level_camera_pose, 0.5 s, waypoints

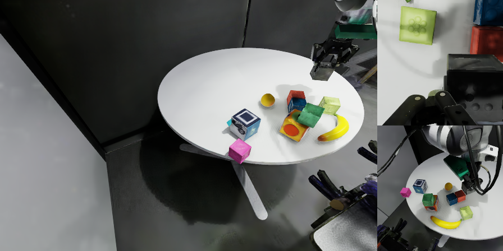R 503 361 622, -4 100 0, -97 -4 25, 50. Camera 524, -6 71 70, 100 8 0
R626590406496600500403496525050

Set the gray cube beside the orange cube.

R617597421500600500404500527010
